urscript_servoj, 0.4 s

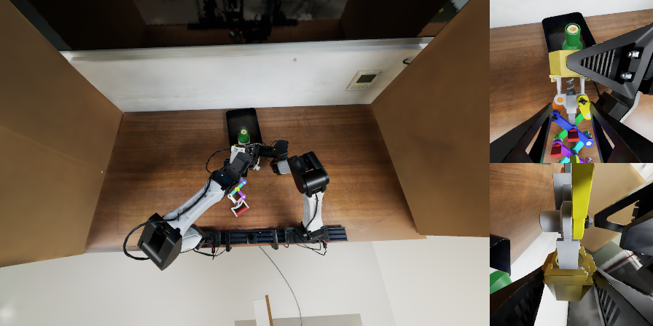R joints 18 128 56 81 -62 -113, 403 34 157, 18 98 7, -54 3 84, 61. L joints -40 83 55 -24 -21 -23, 329 54 162, 66 -9 -74, -15 -99 -1, 53. Camera 28 26 910, 37 0 -93, -4 -100 -1
servoj([0.3110, 2.2281, 0.9763, 1.4069, -1.0817, -1.9714]) # right
rq_move(94) # right
servoj([-0.6900, 1.4486, 0.9665, -0.4161, -0.3680, -0.4048]) # left
rq_move(114) # left

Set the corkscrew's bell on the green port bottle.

servoj([0.3135, 2.2210, 0.9574, 1.4050, -1.0538, -1.9795]) # right
rq_move(203) # right
servoj([-0.7029, 1.4147, 0.9635, -0.4208, -0.3890, -0.4172]) # left
